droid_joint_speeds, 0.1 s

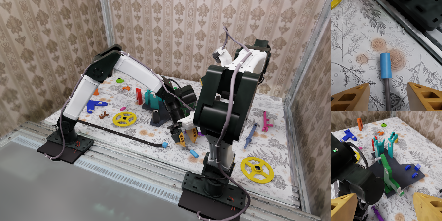R joints -9 66 62 -54 -59 -53, 267 -202 274, 41 79 -45, 89 -46 0, 63. L joints -61 128 90 -29 41 59, 151 -172 45, -43 -58 -69, -80 60 0, 41. Camera -405 -304 598, 76 31 -58, 38 -92 0

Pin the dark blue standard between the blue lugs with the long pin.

[0.00, 0.00, 0.00, 0.00, 0.00, 0.00, 0.32, -0.04, 0.05, 0.02, 0.09, -0.01, -0.03, 0.57]
